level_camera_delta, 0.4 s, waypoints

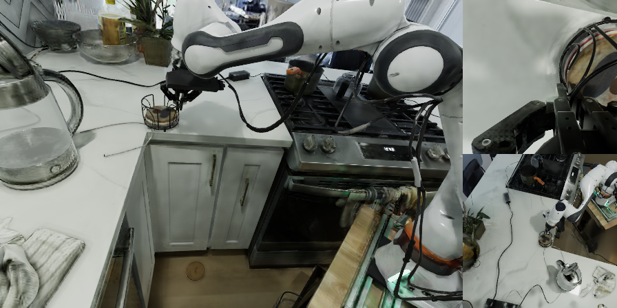R -124 388 717, -15 97 22, -95 -8 -29, 5. Camera 451, 9 62 78, 99 -14 0

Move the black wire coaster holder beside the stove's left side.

R501462500500500500495
